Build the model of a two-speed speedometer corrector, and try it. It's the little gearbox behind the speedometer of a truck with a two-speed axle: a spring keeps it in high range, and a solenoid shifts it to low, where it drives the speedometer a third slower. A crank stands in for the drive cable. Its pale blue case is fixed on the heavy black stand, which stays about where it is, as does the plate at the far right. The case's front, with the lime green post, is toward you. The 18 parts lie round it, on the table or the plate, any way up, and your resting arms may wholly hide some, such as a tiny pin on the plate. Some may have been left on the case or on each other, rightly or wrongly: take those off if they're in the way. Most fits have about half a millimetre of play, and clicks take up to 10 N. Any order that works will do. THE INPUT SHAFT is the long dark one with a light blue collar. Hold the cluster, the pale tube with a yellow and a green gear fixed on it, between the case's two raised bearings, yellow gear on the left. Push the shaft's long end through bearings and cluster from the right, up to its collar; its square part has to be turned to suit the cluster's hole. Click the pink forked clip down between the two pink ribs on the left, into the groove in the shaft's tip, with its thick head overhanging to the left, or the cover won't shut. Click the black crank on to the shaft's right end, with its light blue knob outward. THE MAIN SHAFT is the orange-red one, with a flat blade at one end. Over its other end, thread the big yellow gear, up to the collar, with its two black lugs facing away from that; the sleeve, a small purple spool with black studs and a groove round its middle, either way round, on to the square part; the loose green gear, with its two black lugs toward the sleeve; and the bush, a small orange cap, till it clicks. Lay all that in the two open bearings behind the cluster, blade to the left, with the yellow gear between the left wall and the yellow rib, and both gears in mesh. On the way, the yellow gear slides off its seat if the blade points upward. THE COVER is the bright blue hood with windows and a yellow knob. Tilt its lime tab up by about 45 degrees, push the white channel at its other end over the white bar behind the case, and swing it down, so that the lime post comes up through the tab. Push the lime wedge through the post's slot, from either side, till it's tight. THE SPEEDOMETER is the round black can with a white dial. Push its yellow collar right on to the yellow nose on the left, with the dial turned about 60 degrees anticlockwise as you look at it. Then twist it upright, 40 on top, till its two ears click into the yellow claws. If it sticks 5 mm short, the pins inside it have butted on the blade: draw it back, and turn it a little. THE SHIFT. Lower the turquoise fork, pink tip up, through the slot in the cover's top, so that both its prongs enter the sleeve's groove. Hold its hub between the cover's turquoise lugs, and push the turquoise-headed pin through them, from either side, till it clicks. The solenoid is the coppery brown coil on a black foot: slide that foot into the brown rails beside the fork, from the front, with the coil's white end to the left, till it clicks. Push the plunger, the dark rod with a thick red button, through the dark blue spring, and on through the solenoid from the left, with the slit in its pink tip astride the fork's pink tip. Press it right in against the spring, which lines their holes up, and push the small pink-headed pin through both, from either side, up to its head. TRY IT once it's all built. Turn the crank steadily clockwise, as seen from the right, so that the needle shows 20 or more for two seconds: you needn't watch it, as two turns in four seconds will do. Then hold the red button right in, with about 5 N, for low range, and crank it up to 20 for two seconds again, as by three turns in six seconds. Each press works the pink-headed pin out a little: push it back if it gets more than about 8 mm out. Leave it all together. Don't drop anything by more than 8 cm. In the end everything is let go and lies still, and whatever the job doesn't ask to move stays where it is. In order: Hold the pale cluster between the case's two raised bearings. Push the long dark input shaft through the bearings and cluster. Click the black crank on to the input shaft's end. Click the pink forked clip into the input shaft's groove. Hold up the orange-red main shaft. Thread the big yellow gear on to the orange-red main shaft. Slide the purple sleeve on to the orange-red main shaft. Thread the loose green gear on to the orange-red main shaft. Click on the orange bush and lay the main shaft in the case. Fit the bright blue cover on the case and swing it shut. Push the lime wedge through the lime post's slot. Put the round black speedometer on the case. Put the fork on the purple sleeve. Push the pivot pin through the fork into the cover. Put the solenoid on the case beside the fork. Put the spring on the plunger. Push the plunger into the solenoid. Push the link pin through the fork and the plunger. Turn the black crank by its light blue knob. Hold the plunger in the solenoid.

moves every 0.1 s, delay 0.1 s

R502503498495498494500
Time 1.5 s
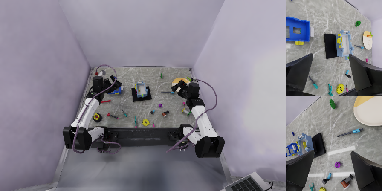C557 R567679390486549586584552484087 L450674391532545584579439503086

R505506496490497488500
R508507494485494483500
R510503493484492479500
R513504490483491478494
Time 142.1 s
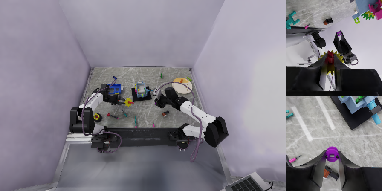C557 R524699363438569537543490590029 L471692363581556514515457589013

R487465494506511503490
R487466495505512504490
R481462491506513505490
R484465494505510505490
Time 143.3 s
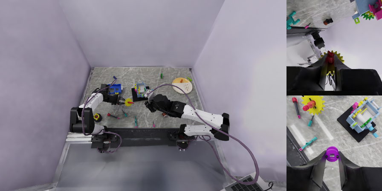C557 R504678349436556553558489581029 L471692363581556514515457589013

R462459500505515524490
R469463505504515524490
R472468508503514524490
R475470511502512524490
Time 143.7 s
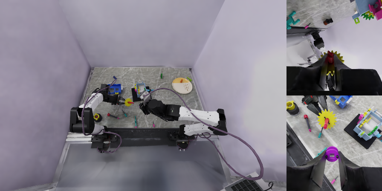C557 R494672346433545559565497576029 L471692363581556514515457589013

R477473510502511522490
R483480508502508517490
R488488509501507513490
R491493510501506510490
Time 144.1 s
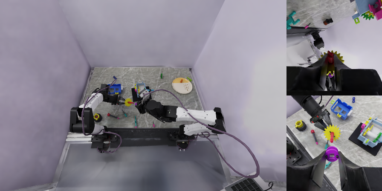C557 R487667347430534563569507572029 L471692363581556514515457589013

R492497511501506509490
R493498511501505507490
R495500511501505506490
R495499511501504505490
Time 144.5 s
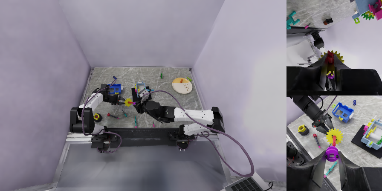C557 R485668348430532564569511571029 L471692363581556514515457589013

R496500510502504504490
R498499510502504503490
R500498509502504503490
R501497509502504503490
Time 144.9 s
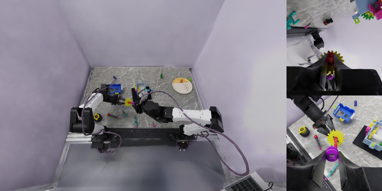C557 R483669348429531564569512571029 L471692363581556514515457589013

R502496509501504502490
R503497509501504502490
R503498508501504502490
R502497508501503502490
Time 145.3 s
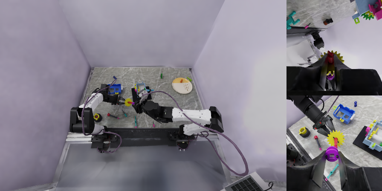C557 R483668349430530565570513570029 L471692363581556514515457589013

R501498505
R501499503
hold
hold
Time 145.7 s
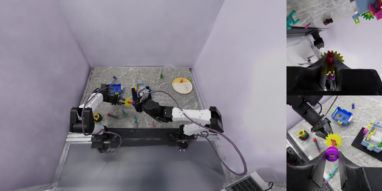C557 R483668350430528566571513569029 L471692363581556514515457589013

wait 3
R501502501500498498490
R502504503500497497490
R500506503500497497490
R497508502500497497490
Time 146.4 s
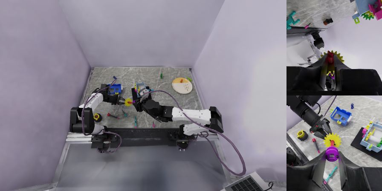C557 R484668352431528567572514568029 L471692363581556514515457589013

R496507498500496497490
R496506498501496498490
R497503498501497499490
R498501498501497499490
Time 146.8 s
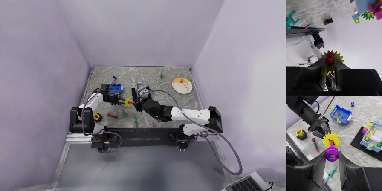C557 R483670352431529566571513569029 L471692363581556514515457589013

R498501498501497498490
R498501498501497498490
R499501498
R499501498
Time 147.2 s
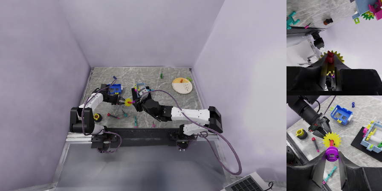C557 R483670352430529565570512570029 L471692363581556514515457589013

hold
hold
hold
hold
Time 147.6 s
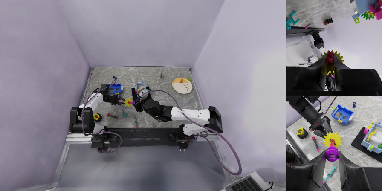C557 R483670352429530564569512571029 L471692363581556514515457589013

R500501501
hold
R499502501
R498502501
R498502502
R497503503
R496504504
